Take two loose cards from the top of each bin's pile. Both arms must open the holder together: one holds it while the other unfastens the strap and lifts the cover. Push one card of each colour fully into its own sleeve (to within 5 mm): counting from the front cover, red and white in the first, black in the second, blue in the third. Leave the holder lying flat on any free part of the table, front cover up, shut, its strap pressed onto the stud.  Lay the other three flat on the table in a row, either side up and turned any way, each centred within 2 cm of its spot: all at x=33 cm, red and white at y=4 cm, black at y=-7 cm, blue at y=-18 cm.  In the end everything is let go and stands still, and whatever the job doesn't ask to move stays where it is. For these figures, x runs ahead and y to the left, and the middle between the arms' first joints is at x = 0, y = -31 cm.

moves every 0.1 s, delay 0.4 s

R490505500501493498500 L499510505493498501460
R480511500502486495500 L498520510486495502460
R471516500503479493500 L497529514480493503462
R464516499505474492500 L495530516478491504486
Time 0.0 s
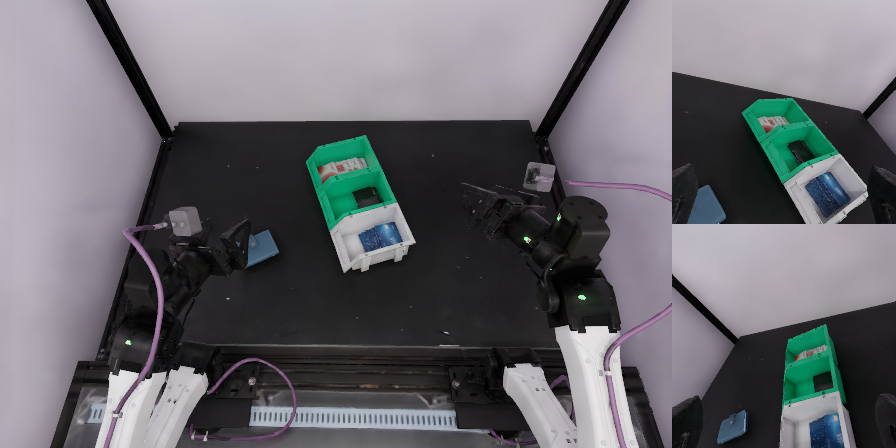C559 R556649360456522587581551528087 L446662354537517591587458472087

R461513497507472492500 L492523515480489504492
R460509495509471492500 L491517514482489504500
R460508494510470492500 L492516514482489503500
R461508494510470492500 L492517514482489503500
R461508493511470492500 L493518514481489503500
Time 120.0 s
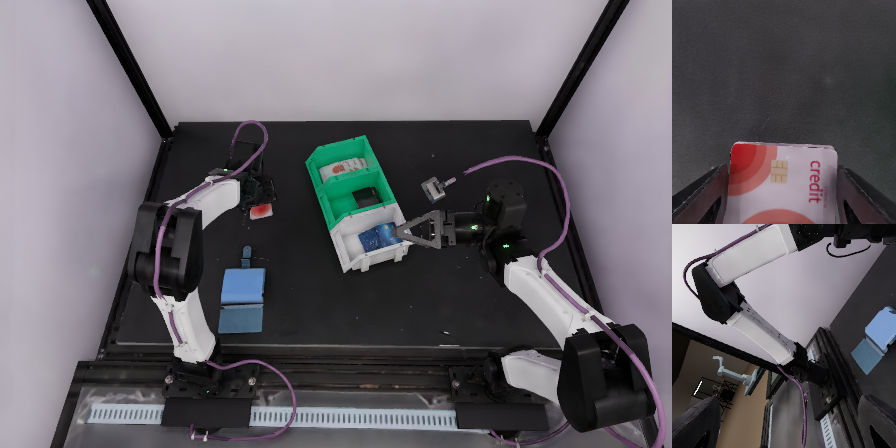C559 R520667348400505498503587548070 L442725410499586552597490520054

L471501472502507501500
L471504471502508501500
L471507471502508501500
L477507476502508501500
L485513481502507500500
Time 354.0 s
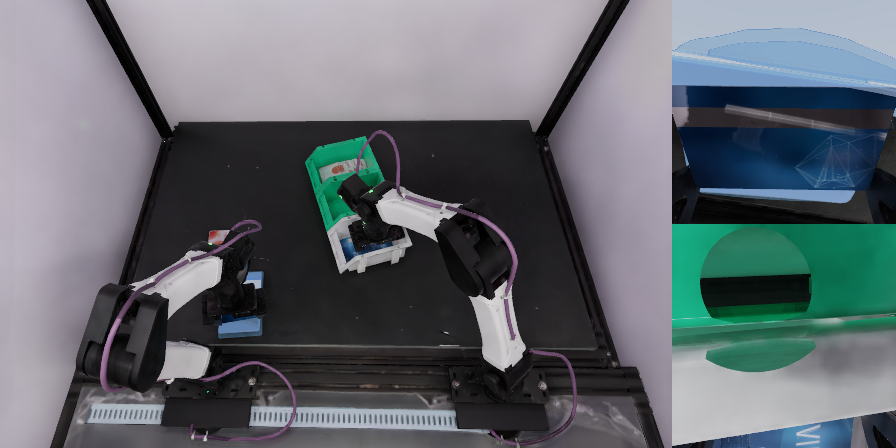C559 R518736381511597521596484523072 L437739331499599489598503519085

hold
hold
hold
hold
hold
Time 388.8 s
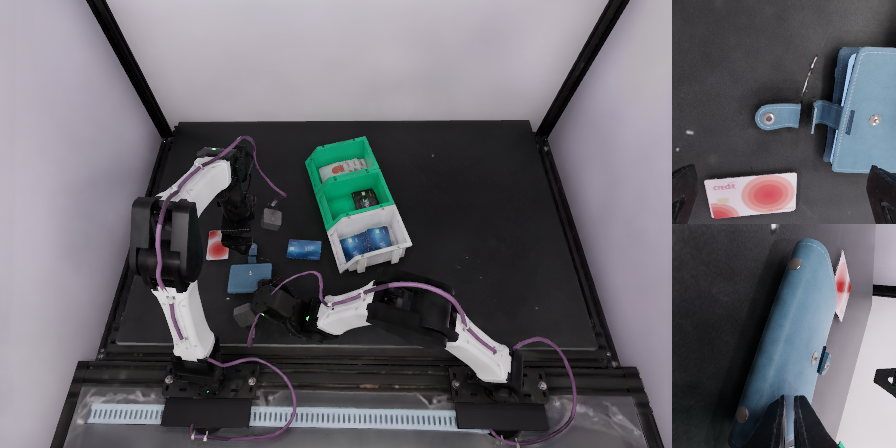C559 R447735352446549568468413538004 L438726376502599488508488401086

R501501505 L505519500486503500484
R501502505 L507526500480504499489
R501504505 L508526497478505499500
R500504504 L506518491484505498500
R500504503 L505511487491504498500
R500504503 L503501482496503499500
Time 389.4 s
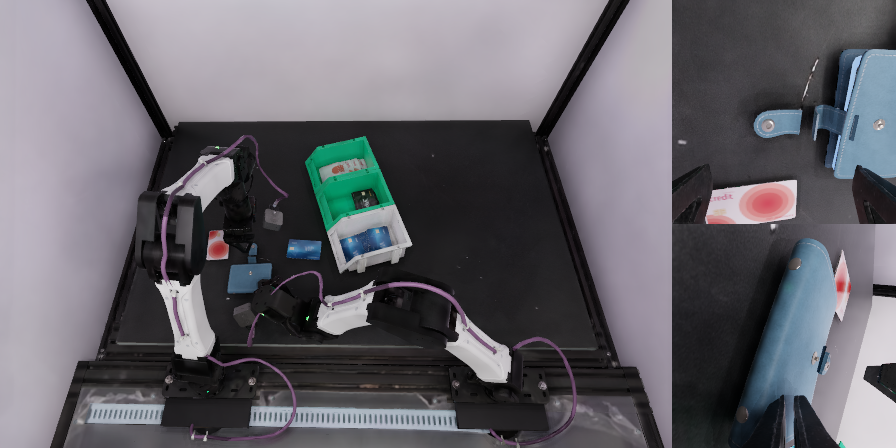C559 R447735352446549568469413538004 L438730376501598480508480402071

R500504503 L503497479498502499500
R500504504 L503489479
R500504503 L504484480
R499504503 L504478482
R499503502 L505474481502502499500
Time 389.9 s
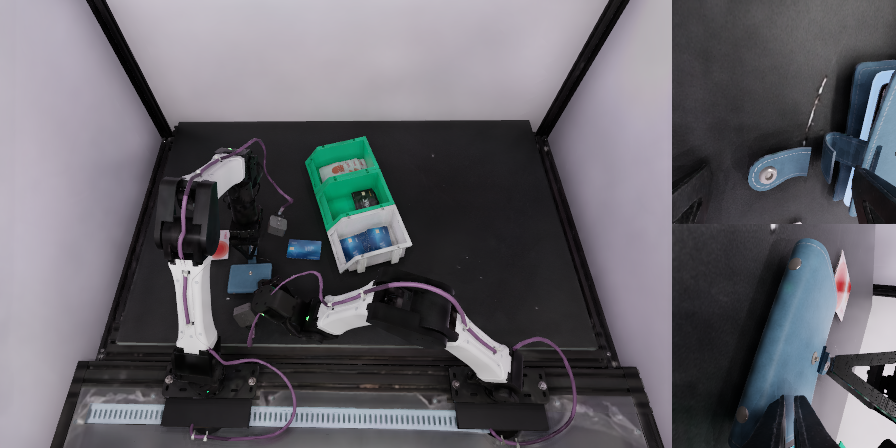C559 R447735352446549568469413538004 L439739374501593464506464407071

R500503502 L505474474501502499492
R500503502 L505477470499502499492
R501503501 L504483473498501500495
R501503501 L503487477499501500489
R501503501 L503491479499501500490
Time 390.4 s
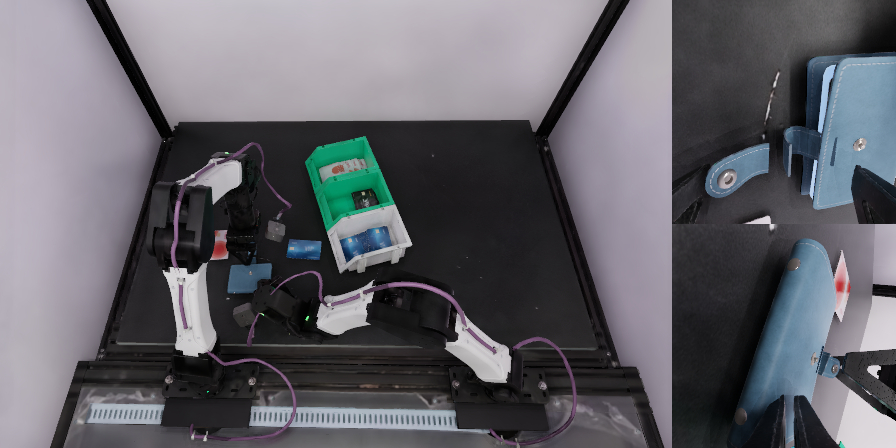C559 R447735352446549568469413538004 L439735369502594465505465406069

R501503501 L503492479499501500493
R501503501 L503492483
R501503500 L504494486501500499492
R501503500 L503496487502500499492
R501503500 L504498488502500500495
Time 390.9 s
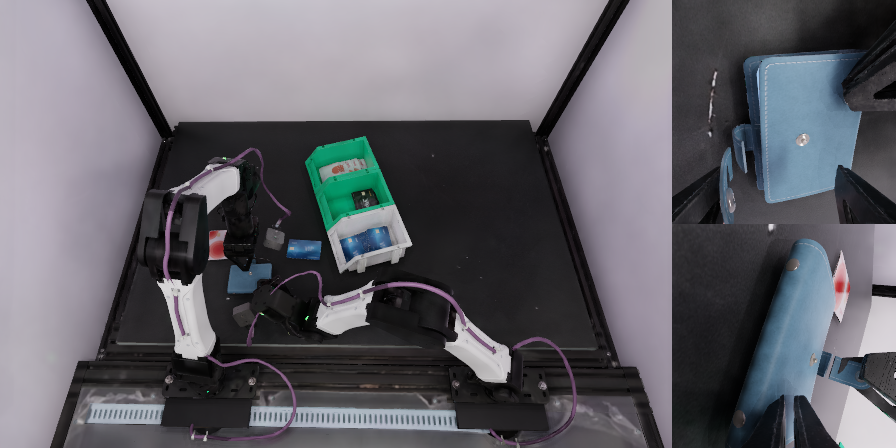C559 R446735352446549568469413538004 L439732361501593464504464407053

R501503500 L504498487
R502503500 L504498488
R501503500 L503497488
R501503500 L503497488
R501503500 L503497488
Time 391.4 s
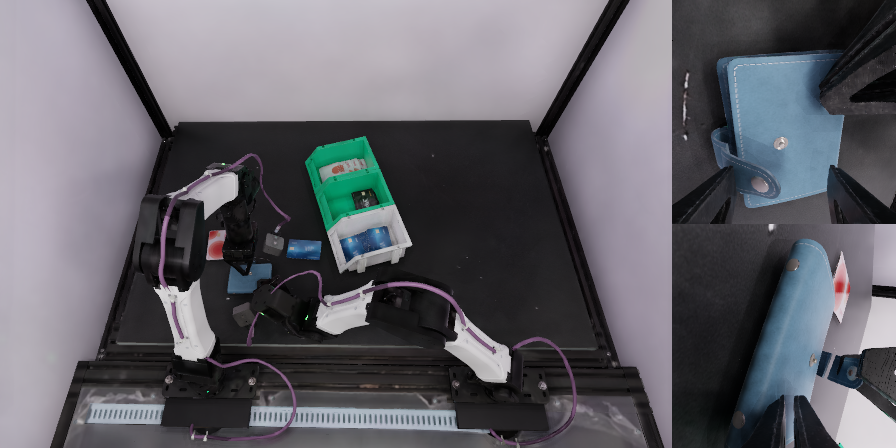C559 R446735352445549568468413537004 L439732358501594465504465406046

R501503500 L503497488
R501503500 L503497488
R501503500 L503497489
R502503500 L502497490
R502503500 L501498492497500500500
R502503500 L500498493497500499500
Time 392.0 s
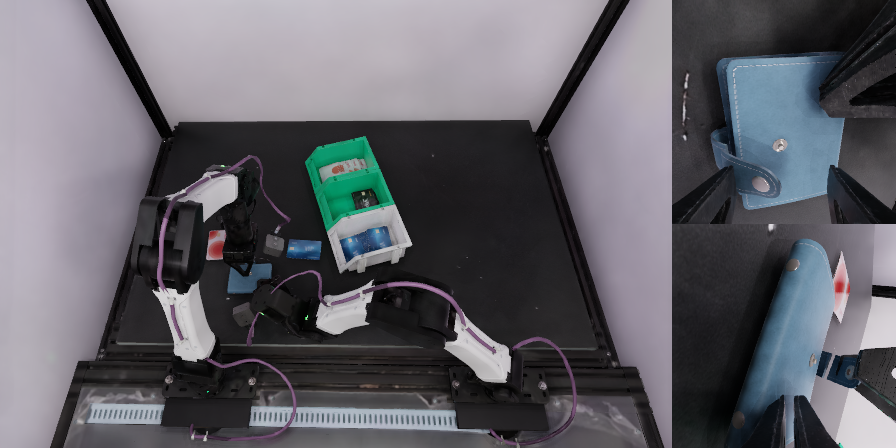C559 R446735352445549568468413537004 L439732358501594467504467406046

R502503500 L500498494497500499500
R502503500 L500498494497500499500
R502503500 L499498494
R501503500 L499499495
R502503500 L499499497
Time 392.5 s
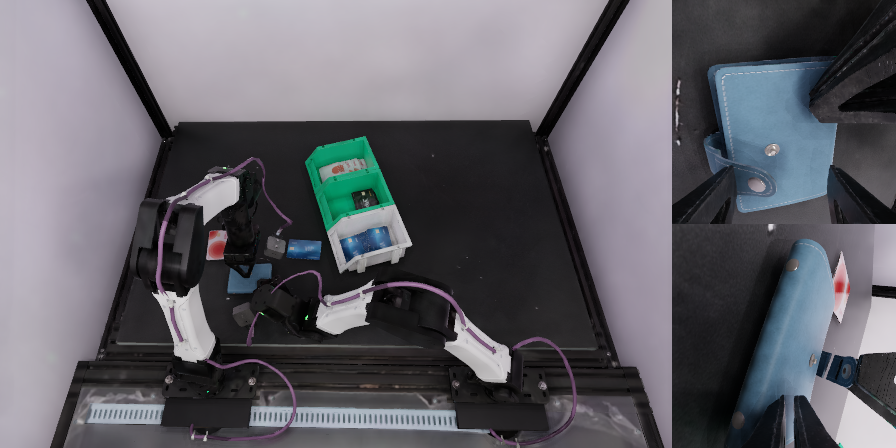C559 R446735352445549568468413537004 L440732357501594467503467406046

R502503500
R502503500 L499500504
R502503500 L499501508503500501500
R502503500 L499502509504500501500
R502503500 L499502509504500501500
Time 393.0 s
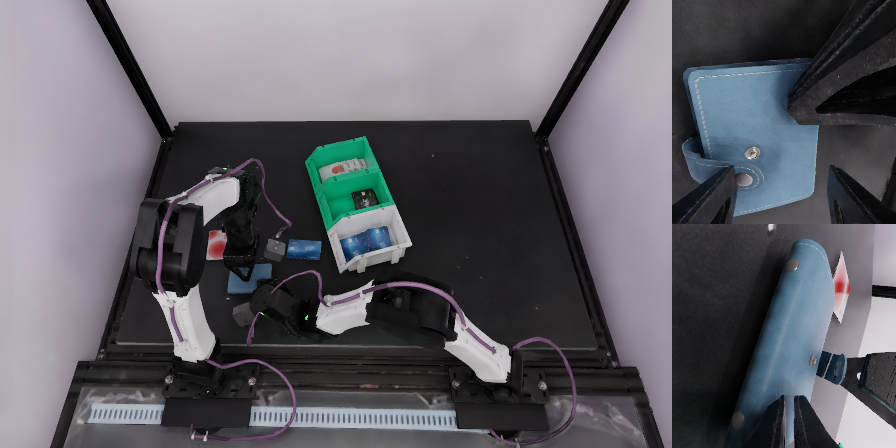C559 R446735352445549568468413537004 L440731354502593463504463407046

R502503500 L499502509504500501500
R502503500 L500502508504500500500
R502503500 L500502508504500500500
R502503500 L499502508504500500500
R502503500 L500502508504500500500
R502503500 L500501507503501501500
R502503500 L500501505
R502503500 L499500504
R501503500 L498500503
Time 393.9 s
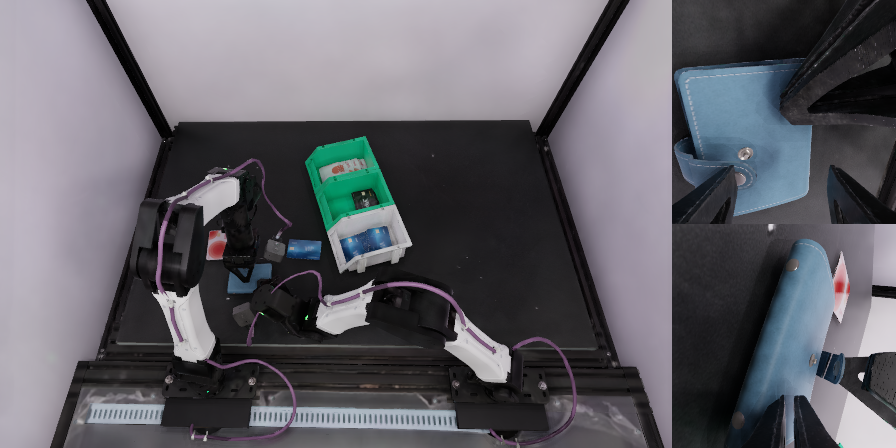C559 R446735352445549568468413537004 L440731354502593462504462408046

R502503500 L499499502
R502503500 L499499502
R502503500
R502503500 L500501499502500500500
R502503500 L501503496504500500500
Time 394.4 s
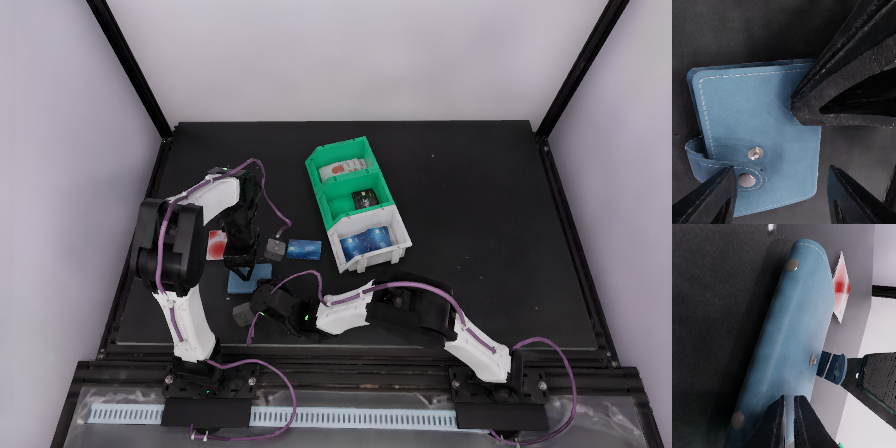C559 R446735352445549568468413537004 L440731355502593464503464407046

R502503500 L501505493505500500500
R502503500 L500508488505499500500
R502503500 L501509484503499500500
R501503500 L501510483502499500500
R502503500 L501509484
R502503500 L501508484497499501500
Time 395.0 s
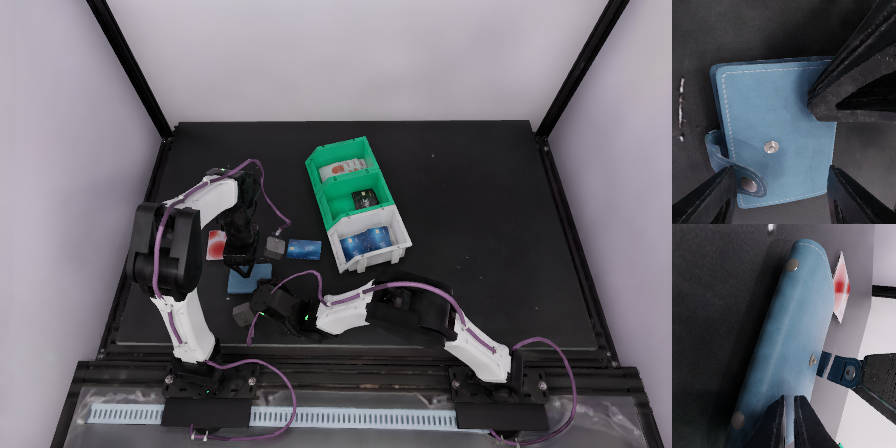C559 R446735352445549568468413537004 L440731357501596471503471404046

R502503500 L501508484495499500500
R502503500 L500508484494499500500
R502503500 L500507484494499500500
R502503500 L501507484494499500500
R502503500 L500506484494499500500
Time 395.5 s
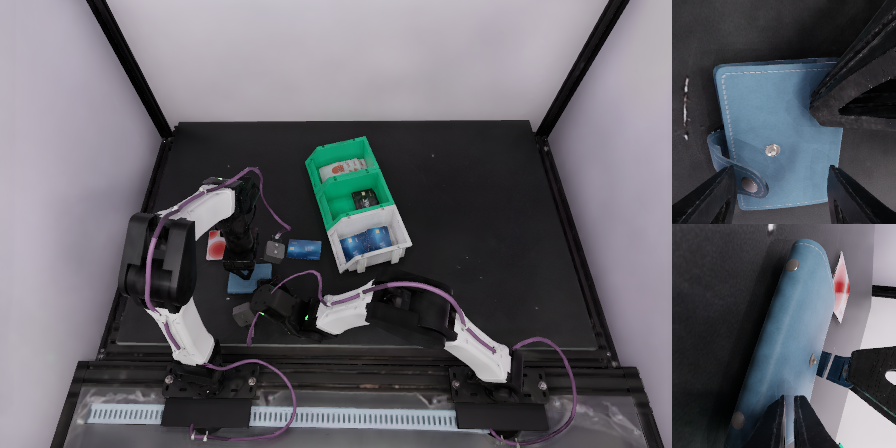C559 R446735352445549568468413537004 L440732357501598480503479402046

R502503500 L501504487494499500500
R502503500 L501501492496499500500
R502503500 L502498500
R502503500 L502498502
R502503500 L502499503
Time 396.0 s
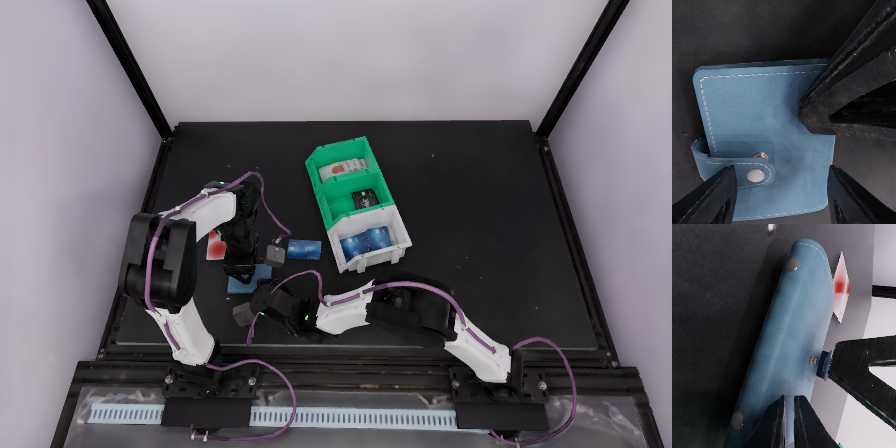C559 R446735352445549568468413537004 L440734354501597477503477403046

R502503500 L502499504
R502503500 L502499505
R502503500 L502498505
R502503500 L501497505
R502503500 L501498504
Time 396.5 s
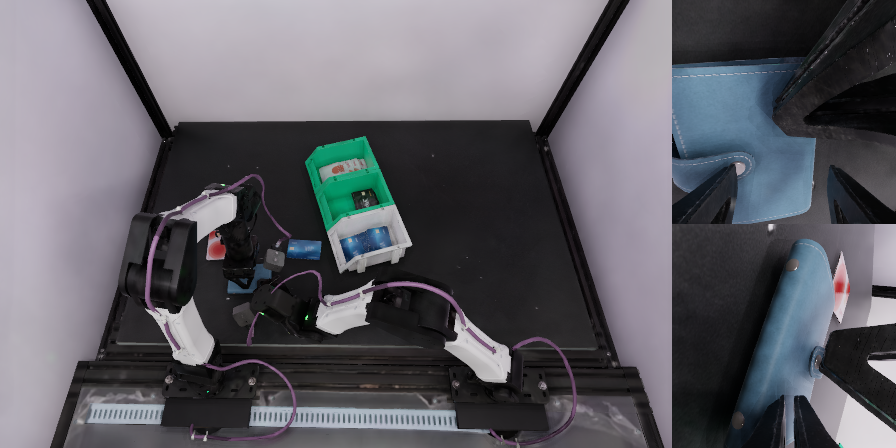C559 R446735352445549568468413537004 L439734351500596474504474404046

R502503500 L500499502
R502503500
R502503500
R502503500 L500495500502500500500
R502503500 L500491500504500500500
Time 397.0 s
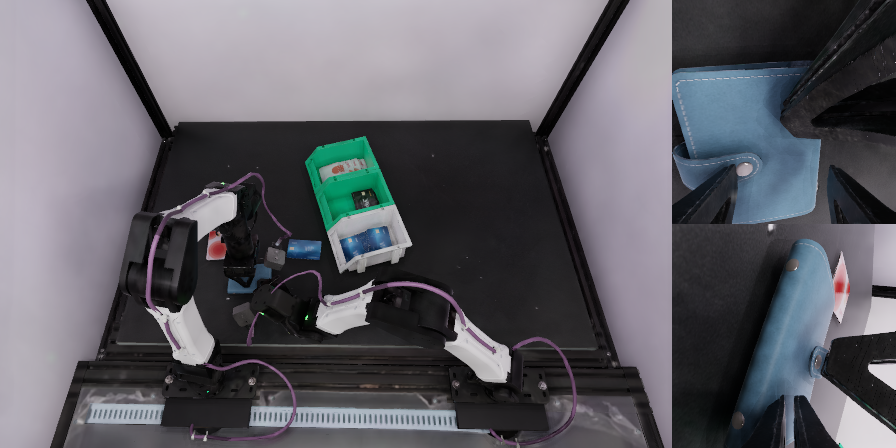C559 R446735352445549568468413537004 L440734352501597474504474403046

R502503500 L500492504508500500460
R502503500 L500493508512500500460
R502503500 L499496511515500500472
R502503500 L498501512515500501500
R502503500 L497503509512500502500
R502503500 L496504511512500502500
R502503500 L496504512513500503500
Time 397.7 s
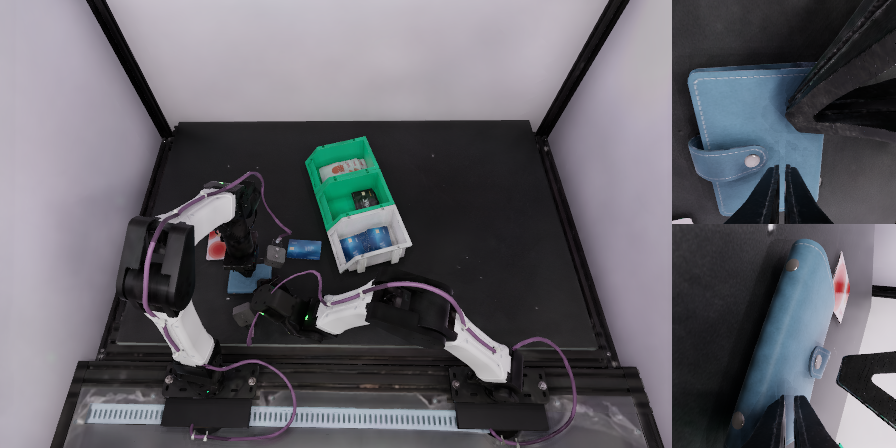C559 R446735352445549568468413537004 L441732354502598480503480402001

R502503500 L495503511513500503500
R502503500 L495505509511500503500
R502503500 L495507507508500502500
R502503500 L495507505506499502500
R502503500 L495506504505499503500
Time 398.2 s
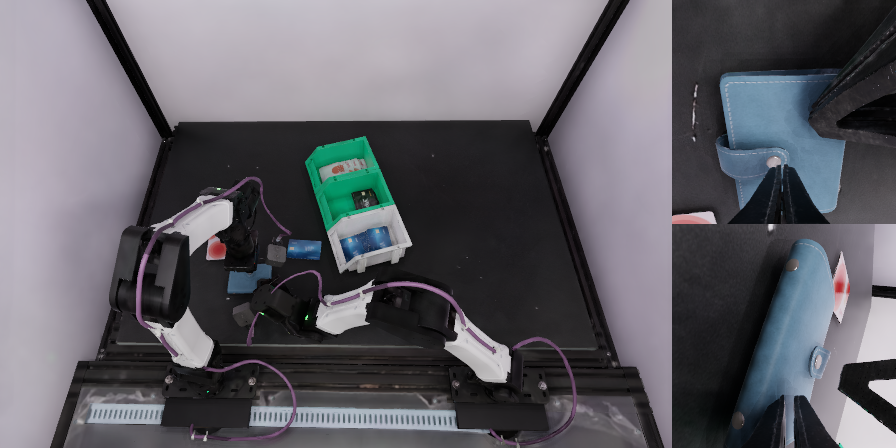C559 R446735352445549568468413537004 L441732357503599490503490401000

R502503500 L495504503504499503500
R502503500 L495504502504499503500
R502503500 L495504501503500503500
R502503500 L495504501503500503500
R502503500 L495503501503500502500
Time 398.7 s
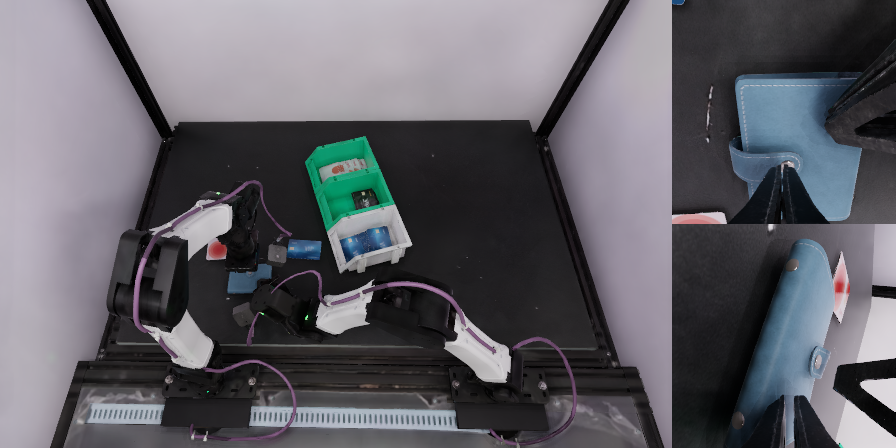C559 R446735352445549568468413537004 L441733358503600496503495400000

R502503500 L497500502
R502503500 L498499503
R502503500 L499498502
R502503500
R502503500
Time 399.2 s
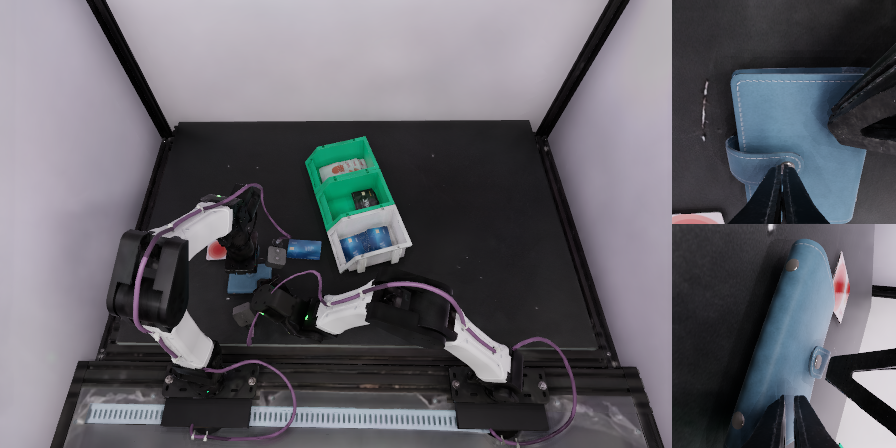C559 R446735352445549568468413537004 L440734358501600497503497400000

R502503500
R502503500
R502503500 L500502498
R502503500 L501504497
R502503500 L501506496
R502503500 L501506498
R502503500 L500506500
R502503500 L501506502
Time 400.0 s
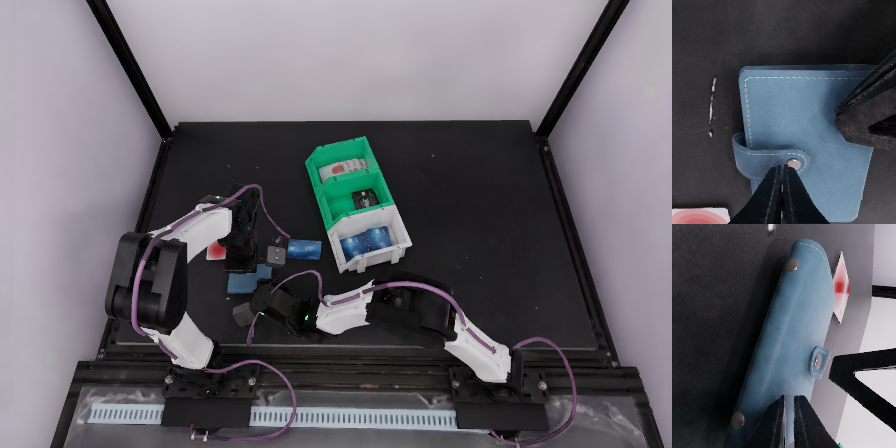C559 R446735352445549568468413537004 L440734359501600499503499400000

R502503500 L501507502
R502503500 L501508501
R502503500 L501510501
R502503500 L501511499
R502503500 L500513499
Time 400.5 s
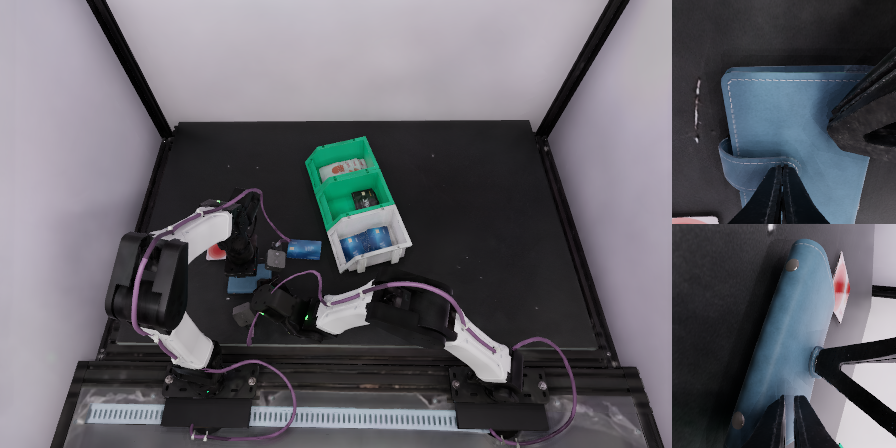C559 R446735352445549568468413537004 L440736358501600499503499400000

R502503500 L500515499
R502503500 L500515499
R502503500 L501515499
R502503500 L501515499
R502503500 L501515499
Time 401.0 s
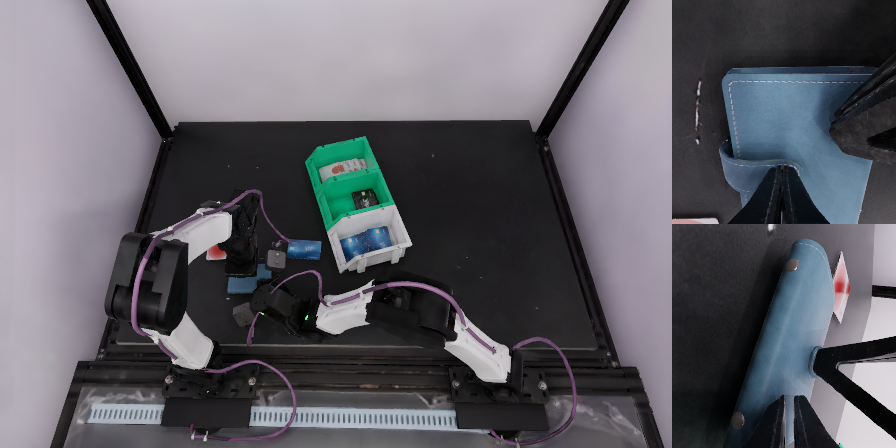C559 R446735352445549568468413537004 L440737358501600500504500400000

R502503500 L500515499
R502503500 L500515499
R502503500 L500515499
R502503500 L501515498
R502503500 L501518498
R502503500 L501521499
R502503500 L500523498
R502503500 L500526498
R502503500 L500526498
R502503500 L500526498497500500500
R502503500 L500526498497500500500
R502503500 L501526498497500500500
R502503500 L501526498497500500500
